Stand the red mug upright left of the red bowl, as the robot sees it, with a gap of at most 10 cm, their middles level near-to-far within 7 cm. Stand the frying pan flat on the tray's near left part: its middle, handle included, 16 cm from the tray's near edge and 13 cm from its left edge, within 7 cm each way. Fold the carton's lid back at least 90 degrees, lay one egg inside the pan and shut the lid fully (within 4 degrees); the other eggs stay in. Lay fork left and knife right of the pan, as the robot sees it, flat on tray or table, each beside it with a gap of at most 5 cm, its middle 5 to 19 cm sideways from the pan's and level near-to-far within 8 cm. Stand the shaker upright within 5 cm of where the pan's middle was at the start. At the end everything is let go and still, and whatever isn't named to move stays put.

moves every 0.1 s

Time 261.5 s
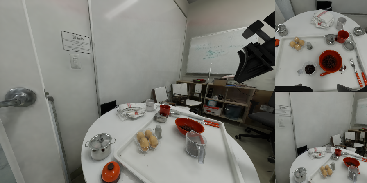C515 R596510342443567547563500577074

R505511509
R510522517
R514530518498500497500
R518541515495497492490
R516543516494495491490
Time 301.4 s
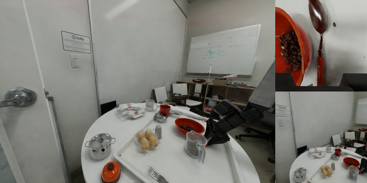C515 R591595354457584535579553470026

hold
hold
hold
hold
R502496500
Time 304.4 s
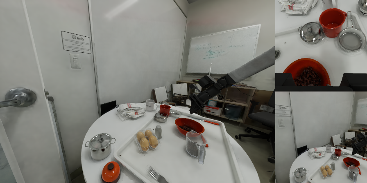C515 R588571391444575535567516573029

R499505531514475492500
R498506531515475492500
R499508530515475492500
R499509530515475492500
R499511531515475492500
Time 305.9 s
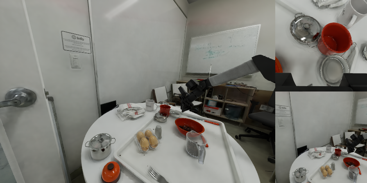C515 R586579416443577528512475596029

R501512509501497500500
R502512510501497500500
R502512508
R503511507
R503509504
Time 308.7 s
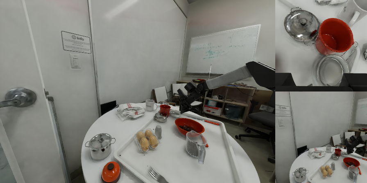C515 R585585420442577526509474596029

R484518501
R486512501
R490508504
R493504507
R495504508
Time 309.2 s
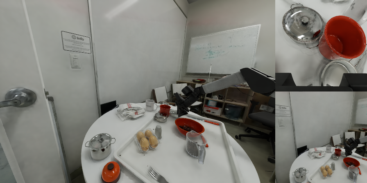C515 R582592420442577525508475597029

R495505506
R496505505
R496505505
R496505505
R495503505
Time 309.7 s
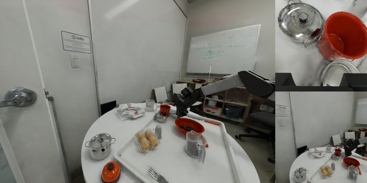C515 R581595421442577525508475597029

R496501504
R496498504
R496497504
R496497504
R497498503
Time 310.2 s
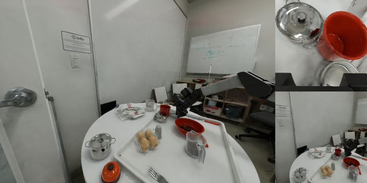C515 R581595422442577525508475596029

R498499502
R499499501
hold
hold
hold
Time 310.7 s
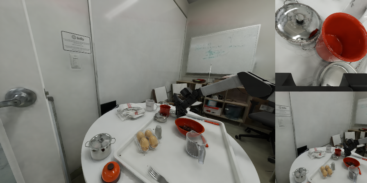C515 R580595422442577527509474596029

hold
R500500500499499500471
R500500499499499500471
R500500500499499500485
R501501500499500499496
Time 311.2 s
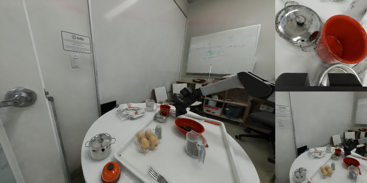C515 R579595422442577526509474596005

hold
hold
R503494499
R505487498
R507471496
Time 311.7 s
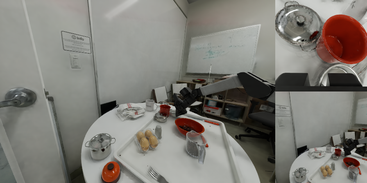C515 R579595421442578526509475596005

R510455495
R507431498501501501496
R503409507505502503496
R499417513508502504496
R494415503509503505496
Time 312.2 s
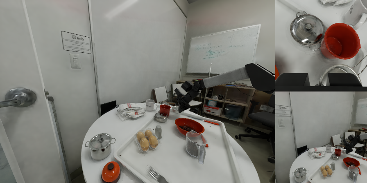C515 R582581417445580522508479597005

R493417487507503504496
R493432470505504503496
R489447462505503503496
R487464456503503502496
R492477465
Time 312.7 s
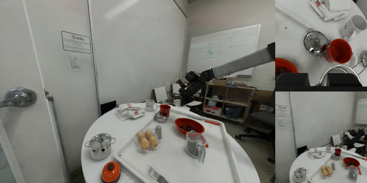C515 R578565405444578526511476597005

R495481467501504501496
R495480467503504502496
R496476462503504502496
R495473471504503502496
R492474469504503503496
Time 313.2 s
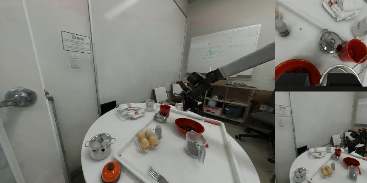C515 R576566391445579526512477597005

R493476467504504503496
R495479459503505502496
R495480468503504502496
R495479468503504503496
R495480467503504503496
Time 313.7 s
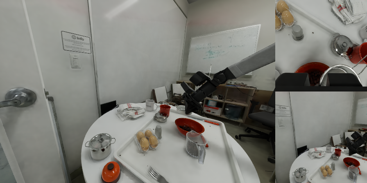C515 R573565376446580527514476596005

R497480461503505503496
R495480470503504503496
R495481468502504503496
R495482467503505503496
R496483461503505503496
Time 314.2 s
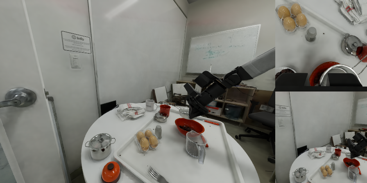C515 R570564361447580529515476596005

R496483469503504504496
R496483469502505504496
R496483467502505504496
R497484463502506503496
R496484469502504504496
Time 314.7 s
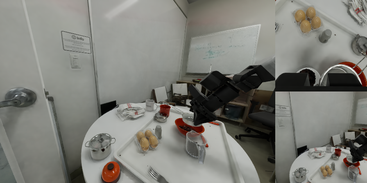C515 R567564346448580529516476596005

R496484469502505504496
R496485468503506504496
R496485463503506504496
R497485469502505505496
R497485470502505505496
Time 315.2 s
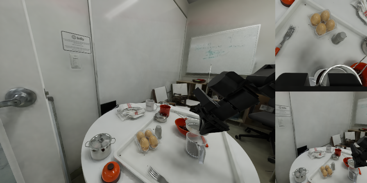C515 R564564331448580530518475595005

R497485469502506505496
R496485464502506504496
R498486469501505504496
R499487470501506504496
R499487468501506504496
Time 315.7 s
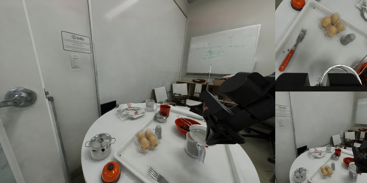C515 R561563317449579533520474594005

R498487464501506504496
R497487470501505504496
R495492472501506505496
R493497471501506505496
R492503468501506504496
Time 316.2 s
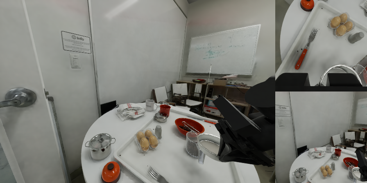C515 R560564302449579535523474594005

R493504475500505503496
R495515484500505503496
R495523492500505504496
R496533493500505503496
R504528494501504500496
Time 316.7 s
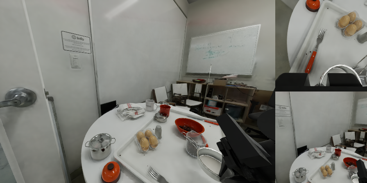C515 R556573295448577536527475593005

R509532496501503498496
R507531499501503500496
R507529501500503500496
R510528501
R508523501
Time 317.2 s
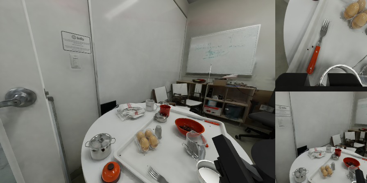C515 R557586295449578537529475592005

R506515501
R508513501
R507512501
R507510501
R507509501
